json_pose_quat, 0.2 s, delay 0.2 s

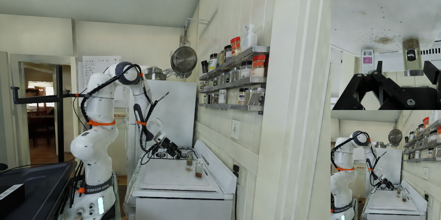R 501 43 119, 63 -54 -56, 66 75 2, 71. Camera 50 -588 506, 44 89 -8, 90 -44 5
{"arm": {"position": [0.501, 0.043, 0.119], "rotation": [0.440, 0.316, 0.825, -0.159], "gripper": 0.071}}

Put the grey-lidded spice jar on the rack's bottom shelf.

{"arm": {"position": [0.499, 0.171, 0.108], "rotation": [0.452, 0.242, 0.849, -0.128], "gripper": 0.072}}
